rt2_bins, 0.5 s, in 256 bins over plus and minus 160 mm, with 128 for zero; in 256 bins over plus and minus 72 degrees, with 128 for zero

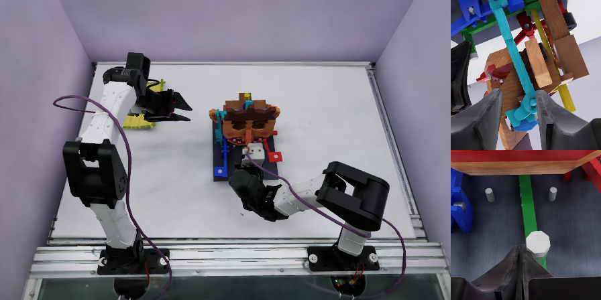R 292 -31 60, 96 2 -27, 2 -100 0, 0. L 387 155 194, 21 -51 -84, 94 -13 31, 29. Camera -164 54 954, 49 -2 -87, -2 -100 1

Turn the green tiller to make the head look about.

0 131 116 129 128 129 122 255 128 128 128 128 128 128 165
